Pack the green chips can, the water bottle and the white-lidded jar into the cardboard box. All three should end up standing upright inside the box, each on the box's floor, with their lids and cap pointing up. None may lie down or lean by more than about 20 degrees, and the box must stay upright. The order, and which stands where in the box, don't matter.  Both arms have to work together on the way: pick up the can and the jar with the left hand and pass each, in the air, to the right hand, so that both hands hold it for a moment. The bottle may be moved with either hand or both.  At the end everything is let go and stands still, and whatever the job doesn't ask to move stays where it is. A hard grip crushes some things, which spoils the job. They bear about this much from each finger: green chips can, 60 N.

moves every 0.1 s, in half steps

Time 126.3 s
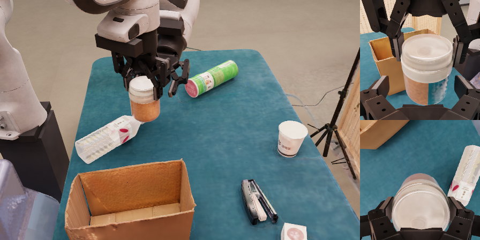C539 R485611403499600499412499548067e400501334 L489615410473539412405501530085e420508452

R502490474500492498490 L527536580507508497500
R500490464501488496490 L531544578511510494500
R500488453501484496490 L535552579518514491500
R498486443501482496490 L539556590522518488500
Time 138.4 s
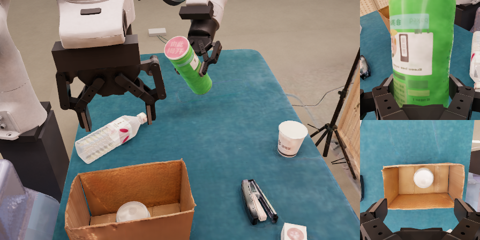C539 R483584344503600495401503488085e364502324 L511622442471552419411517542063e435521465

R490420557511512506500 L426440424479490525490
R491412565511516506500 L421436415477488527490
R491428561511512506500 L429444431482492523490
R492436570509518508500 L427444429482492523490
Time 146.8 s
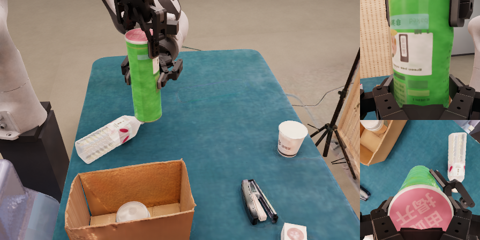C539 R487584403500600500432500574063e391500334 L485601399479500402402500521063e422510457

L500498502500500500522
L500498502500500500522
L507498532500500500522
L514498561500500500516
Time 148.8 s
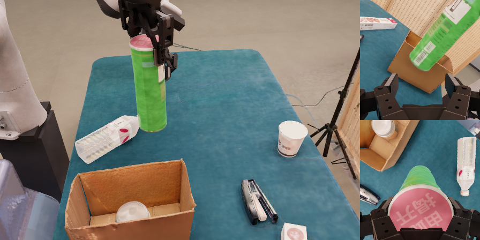C539 R490583394500600498433502575063e389500333 L489613428504529404423440478062e412505459

R496500453504496501490 L495530519531472544500
R496500455506496501490 L495530519531472546500
R496500455506496501490 L492532521531474546500
R495500457506496501490 L492532523531474546500
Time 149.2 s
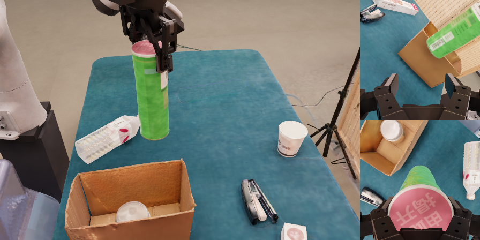C539 R492583387500600497433502574063e387499332 L489617431509542410443428461062e407503456

R495500459506496501490 L492532523531474544500
R493500458508498501490 L494532525531474544500
R493500458508498501490 L494530523531474544500
R493500458508498501490 L494530523531474544500
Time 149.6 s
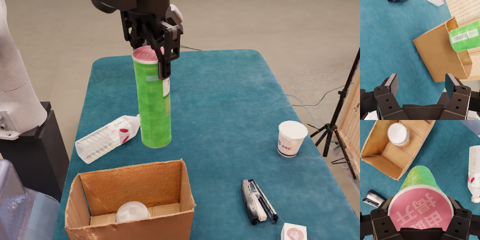C539 R493583381500600497433502574063e386499332 L489621435508555417467423445062e405502454

R495500459508496499490 L494530523531476544500
R495500461508496499490 L494530521531476544500
R495502461508496499490 L496530522531474544500
R495502461508498499490 L498530522531474544500
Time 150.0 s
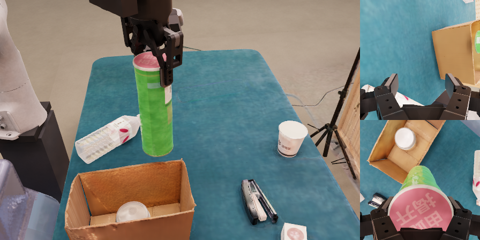C539 R494583375500600496433503574063e384499331 L488626438503567426493426433062e404502453

R497502461508498499490 L498530522531474544500
R497502461508496499490 L502530523529476544500
R497500461508496499490 L506528523529476544500
R496500463508496499490 L510528524529476544500
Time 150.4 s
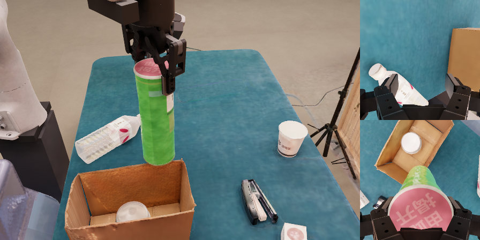C539 R495583369500600497433502574063e383499331 L485629442495576435518437425062e404502453

R496500463508496499490 L514532525529476544500
R498502463508496499490 L516538525529476544500
R499502461508498499490 L518542525529476544500
R499502461506498499490 L518542525529476544500
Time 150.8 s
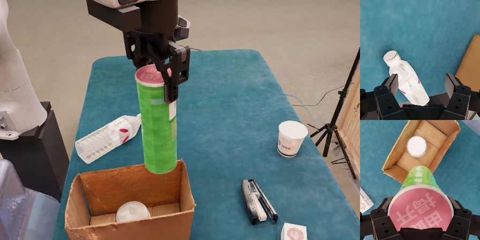C539 R496583363499600497433502574063e383499330 L484632445485582444540454421062e407503453

R499502461506496499490 L518542523529476544500
R497502461506496499490 L518540523527476543500
R495502471506496499490 L517532517521484532500
R493502483506496499490 L516528515517486531500
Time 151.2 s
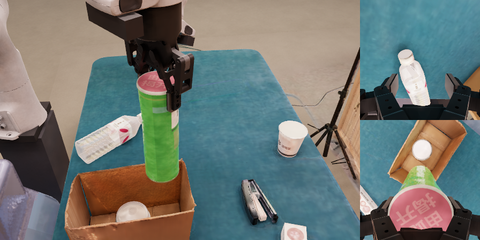C539 R497583358499600497433501575063e383499330 L485637448475584452557472422062e413505454

R491502492506496499490 L513524517515486531500
R490502498504496499490 L511522516517486531500
R490500498504496499490 L511524518517486529500
R490500498504496499490 L511524516515488529500
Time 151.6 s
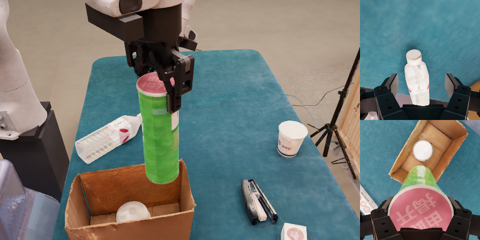C539 R497583357499600497433501574063e382499330 L484639450468584456566486426062e417507455

R492500499504496499490 L511524516515488529500
R494500501506498499490 L512522514514490527500
R497502504 L512518510511494518500
R499502506 L513514506506498511500
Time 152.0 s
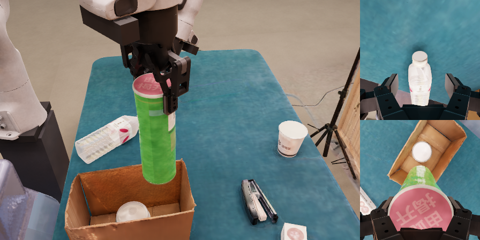C539 R496583356499600499432500573063e380499329 L484641452462582458571497430062e421509456

R503502507 L511510504505502507500
R505502507 L510506504503502505500
R505502505 L510504504503502505500
R504502501 L510504504
